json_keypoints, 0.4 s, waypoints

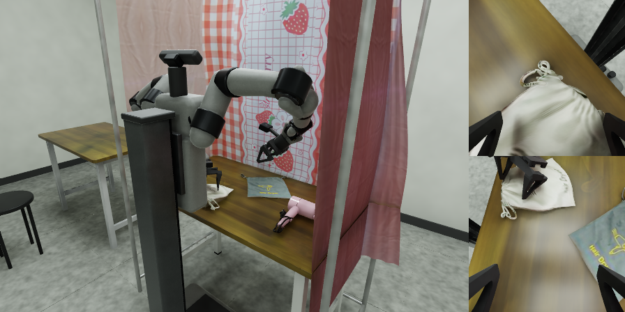R 283 -159 248, -7 69 -72, 100 10 0, 90. L 166 63 75, -40 -49 -78, -78 62 1, 89. Camera -639 -755 651, 73 60 -34, 64 -77 0
{"right": {"points": [290.9, -240.9, 335.1, 227.9, -163.9, 248.4, 337.2, -153.3, 247.9]}, "left": {"points": [213.9, 121.8, 167.8, 123.7, 96.8, 75.1, 209.0, 29.5, 74.0]}}

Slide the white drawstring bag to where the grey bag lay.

{"right": {"points": [290.8, -240.8, 335.0, 227.9, -163.8, 248.3, 337.0, -153.1, 248.0]}, "left": {"points": [209.7, 123.0, 166.8, 119.4, 99.2, 73.5, 205.4, 30.6, 72.7]}}
